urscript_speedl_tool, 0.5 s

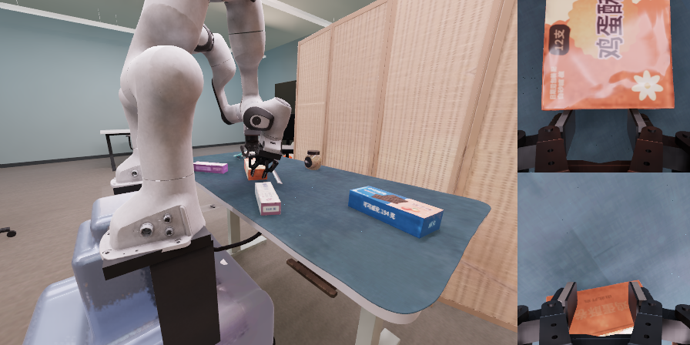R -3 257 892, -28 92 28, -96 -25 -15, 42. L -36 252 1142, 4 94 -34, -99 -1 -14, 42. Camera 291, 0 27 96, 100 0 0

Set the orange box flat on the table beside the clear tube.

speedl(in_tool([0.065, 0.006, -0.059, 0.00, 0.00, 0.00]), a=5) # right
rq_move(130) # right
speedl(in_tool([-0.049, 0.002, -0.057, 0.00, 0.00, 0.00]), a=5) # left
rq_move(130) # left
